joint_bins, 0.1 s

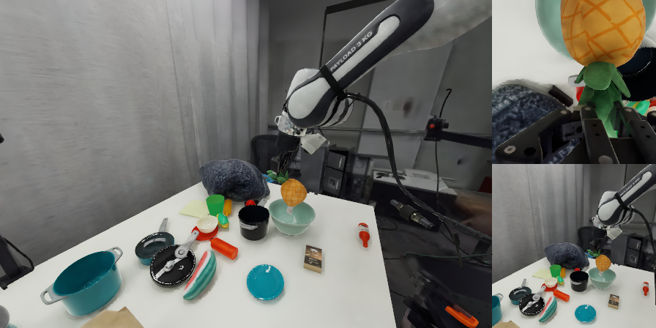R joints -15 18 -1 -114 6 148 -19, 644 -188 211, 26 -3 -97, 4 100 -2, 19. Camera 428 357 457, 51 -80 -33, -84 -53 -1

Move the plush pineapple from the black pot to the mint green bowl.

127 127 128 126 129 130 127 1
